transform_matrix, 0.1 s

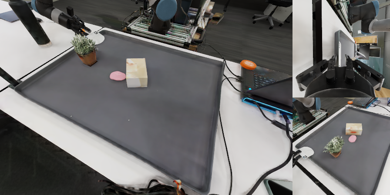R 382 -345 46, -20 90 -40, 0 40 91, 31. Camera 921 311 408, -55 -24 -80, -43 90 3
matrix: -0.980 -0.001 -0.199 0.382 -0.182 0.404 0.896 -0.345 0.080 0.915 -0.396 0.046; gripper: 0.031

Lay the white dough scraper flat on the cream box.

matrix: -0.980 0.000 -0.198 0.382 -0.181 0.404 0.897 -0.345 0.080 0.915 -0.396 0.046; gripper: 0.000
